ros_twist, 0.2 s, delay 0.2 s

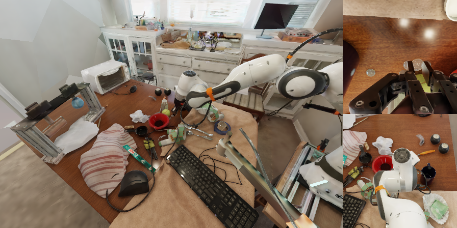R 781 271 52, 24 8 -97, -33 94 0, 20. Camera 255 718 677, 58 -45 -68, -62 -79 0

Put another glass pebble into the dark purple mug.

twist: {linear: {x: 0.038, y: -0.139, z: 0.047}, angular: {x: 0.03, y: -0.10, z: 0.16}}
gripper: {position: 0.000}
